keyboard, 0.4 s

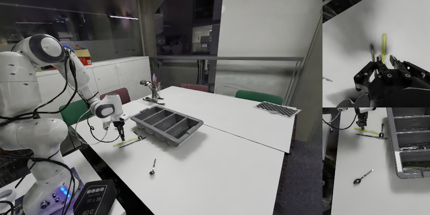R -325 608 816, 1 100 0, -41 1 91, 35. Camera 650, -3 42 91, 100 7 0

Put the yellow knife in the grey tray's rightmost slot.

> f10
